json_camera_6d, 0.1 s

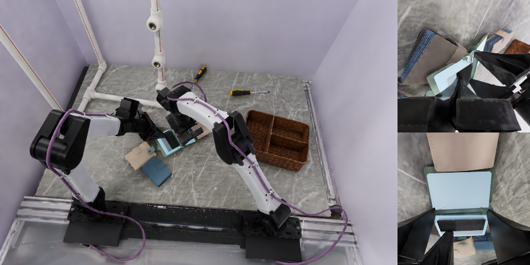R -80 9 1012, 12 39 91, 50 77 -40, 88. L -148 8 1001, 57 7 82, 63 -68 -38, 0. Camera 910, 2 -52 -85
{"right": {"position": [-0.080, 0.009, 1.012], "rotation": [0.855, -0.509, 0.103, 0.504, 0.767, -0.397], "gripper": 0.088}, "left": {"position": [-0.148, 0.008, 1.001], "rotation": [-0.535, -0.726, 0.432, 0.625, -0.684, -0.375], "gripper": 0.000}}

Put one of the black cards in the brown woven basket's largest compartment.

{"right": {"position": [-0.091, 0.011, 1.003], "rotation": [0.849, -0.509, 0.142, 0.521, 0.762, -0.385], "gripper": 0.088}, "left": {"position": [-0.153, 0.014, 1.005], "rotation": [-0.544, -0.718, 0.435, 0.642, -0.690, -0.335], "gripper": 0.000}}
